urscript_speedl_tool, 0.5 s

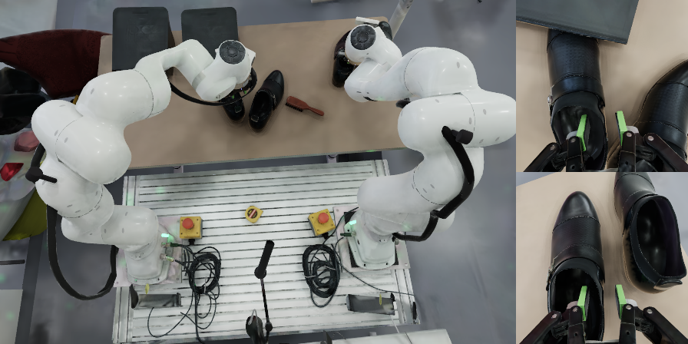R 354 1071 791, 21 88 42, 94 -7 -32, 34. L -84 1066 659, -3 97 25, 93 -7 37, 36. Camera 1147, -1 95 32, 100 1 0

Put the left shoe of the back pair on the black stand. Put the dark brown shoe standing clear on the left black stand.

speedl(in_tool([0.001, 0.001, 0.011, 0.00, -0.01, 0.00]), a=5) # right
rq_move(254) # right
speedl(in_tool([-0.001, 0.000, 0.010, 0.00, 0.00, 0.00]), a=5) # left
rq_move(255) # left
